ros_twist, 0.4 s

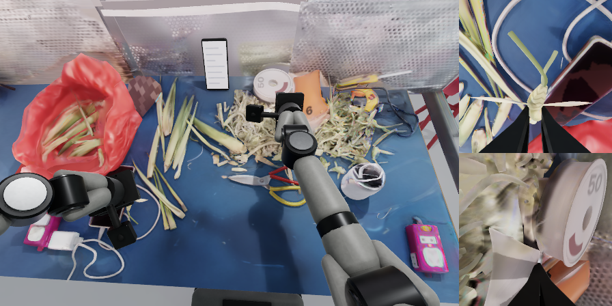R 679 -97 48, 77 0 -64, 64 0 77, 0. L 391 287 80, 24 10 -97, -41 91 -1, 10. Camera 227 0 638, 45 8 -89, 5 -100 -6

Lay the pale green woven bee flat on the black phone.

right_twist: {linear: {x: -0.026, y: 0.005, z: -0.001}, angular: {x: 0.00, y: 0.00, z: 0.00}}
right_gripper: {position: 0.000}
left_twist: {linear: {x: 0.003, y: 0.168, z: -0.048}, angular: {x: 0.01, y: 0.01, z: 0.60}}
left_gripper: {position: 0.011}
